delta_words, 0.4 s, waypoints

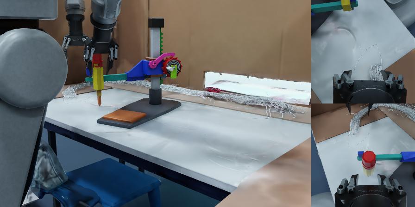R -170 140 962, -19 83 52, 94 0 34, 49. L -288 156 1201, 5 98 -21, -98 1 -21, 74. Camera 272, 0 24 97, 100 -1 0

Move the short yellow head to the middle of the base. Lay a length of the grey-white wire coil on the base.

R right 1 down 1 away 4 tipright 1 open 1 L left 53 down 20 away 50 tipaway 1 ccw 1 tipleft 1 open 1
